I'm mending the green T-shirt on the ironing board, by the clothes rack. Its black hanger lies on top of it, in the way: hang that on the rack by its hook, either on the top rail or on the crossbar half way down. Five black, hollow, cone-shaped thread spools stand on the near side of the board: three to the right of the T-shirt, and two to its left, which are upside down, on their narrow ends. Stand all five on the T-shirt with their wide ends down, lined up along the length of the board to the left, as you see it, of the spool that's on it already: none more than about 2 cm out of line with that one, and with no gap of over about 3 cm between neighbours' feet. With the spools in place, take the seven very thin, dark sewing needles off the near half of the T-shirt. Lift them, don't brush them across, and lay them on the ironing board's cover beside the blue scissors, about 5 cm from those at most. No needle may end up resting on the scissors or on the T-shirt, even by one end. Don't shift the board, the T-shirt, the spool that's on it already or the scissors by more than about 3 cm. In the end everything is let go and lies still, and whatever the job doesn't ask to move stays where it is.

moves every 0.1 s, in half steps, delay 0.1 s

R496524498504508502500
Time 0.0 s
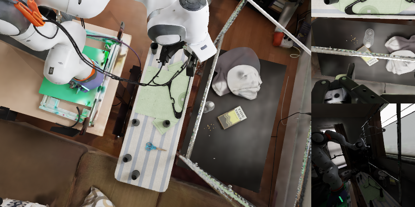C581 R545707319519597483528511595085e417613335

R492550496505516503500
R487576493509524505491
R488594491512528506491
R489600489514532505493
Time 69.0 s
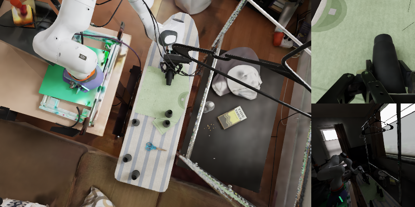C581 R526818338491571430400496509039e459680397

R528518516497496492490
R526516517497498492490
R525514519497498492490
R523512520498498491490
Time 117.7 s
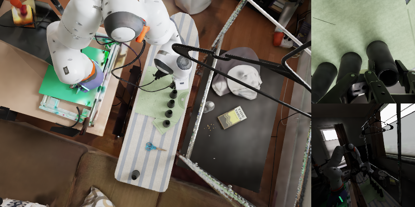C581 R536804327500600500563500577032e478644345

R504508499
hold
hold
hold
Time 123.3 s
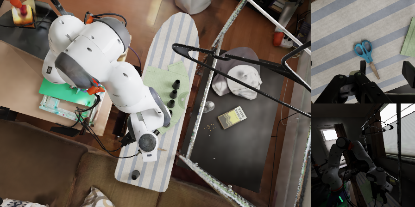C581 R495788239499600499566502575055e463633302

R470510417503494498500
R478510433503494498500
R477512429504494499500
R475512426504494499500
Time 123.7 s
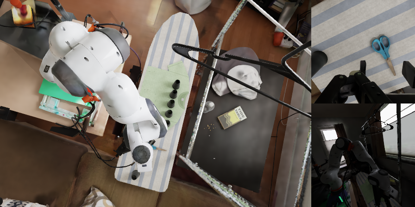C581 R490788228499600499566501575055e461635297

R472512415504494499500
R474512429503494500500
R474512424502494499500
R471514421502494499500
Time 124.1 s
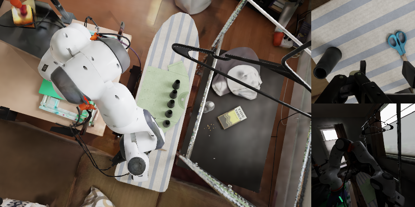C581 R485788217499600499566501575055e461638291

R468514413504494499500
R473512427504494499500
R473512427504494499500
R478512433503494498500
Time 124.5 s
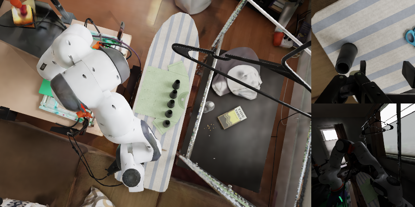C581 R480789207499600499566501575055e460641286

R479512438502494499500
R481512444502494499500
R486512453503494498500
R490512465504492499500
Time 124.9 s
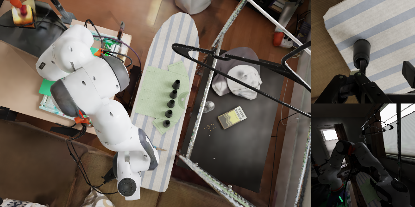C581 R477789199499600499566502575055e459643283

R494512469504492499500
R493510472503494498500
R495510474503494498500e487514474
R493510475503494498500
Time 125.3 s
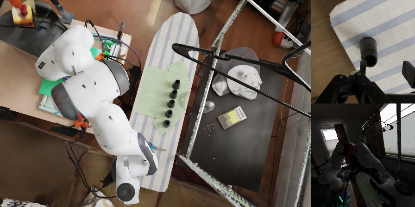C581 R475789195499600499565502576055e459645280

R493510475503494498500
R496510478503496498500
R499510483503496498500
R504510489503496498500
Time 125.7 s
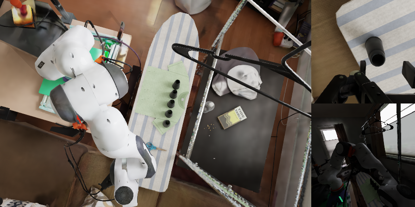C581 R474789193498600499565502576055e458646279

R505510493505494496500
R505510496505496496500
R503510495503496498500
R503508495502496496500
